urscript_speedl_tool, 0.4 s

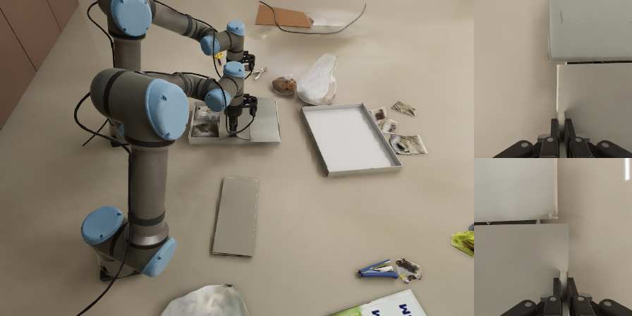R -13 874 910, 0 100 0, -2 0 -100, 9. L -12 870 1218, -1 100 0, -1 0 -100, 9. Camera 977, 0 75 66, 100 0 0

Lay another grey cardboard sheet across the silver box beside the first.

speedl(in_tool([-0.001, -0.013, 0.022, 0.00, 0.00, -0.02]), a=5) # right
rq_move(255) # right
speedl(in_tool([-0.001, -0.014, 0.023, 0.00, 0.00, 0.00]), a=5) # left
rq_move(255) # left
